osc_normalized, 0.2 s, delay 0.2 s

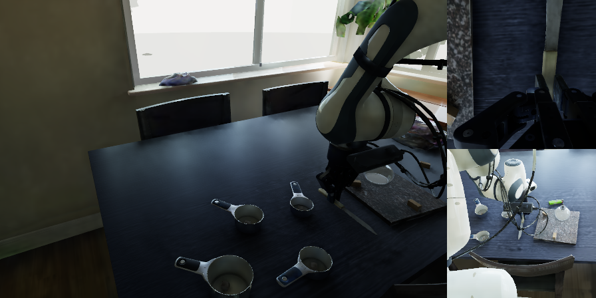R 585 -37 29, 1 0 -100, 6 100 0, 13. Camera 186 513 483, 79 -42 -45, -47 -88 0

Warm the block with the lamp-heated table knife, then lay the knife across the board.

[0.005, -0.010, 0.089, 0.003, -0.007, 0.229, 0.99]
